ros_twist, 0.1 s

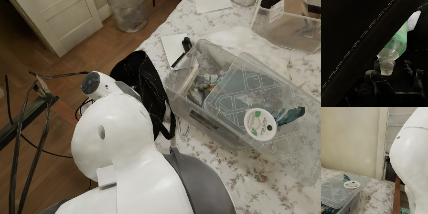R 318 344 215, 34 -7 -94, 90 29 31, 41. Camera 84 53 965, 35 24 -91, 57 -82 0

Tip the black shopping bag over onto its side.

twist: {linear: {x: 0.004, y: -0.002, z: 0.001}, angular: {x: 0.00, y: 0.00, z: 0.00}}
gripper: {position: 0.041}
